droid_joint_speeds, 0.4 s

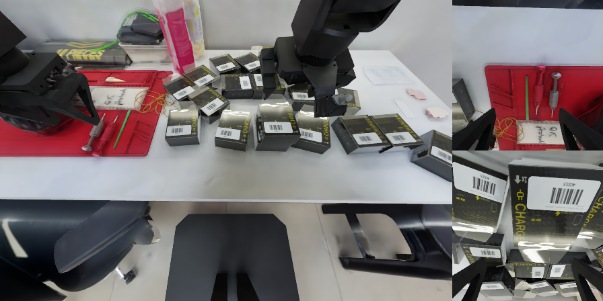R joints -109 27 92 -120 1 88 -6, 466 -105 101, 23 -1 -97, -5 100 -2, 92. L joints 128 -65 -118 137 -61 -67 75, 391 291 111, 1 1 -100, 0 100 1, 69. Torso joints 140. Base. Camera 220 24 299, 49 0 -87, 0 -100 0

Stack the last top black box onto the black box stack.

[-0.41, 0.07, 0.84, 0.21, 1.43, -0.99, -1.64, 0.00, 0.00, 0.00, 0.00, 0.00, 0.00, 0.00, 0.00, 0.30, 0.000, 0.000, 0.000, 0.000]
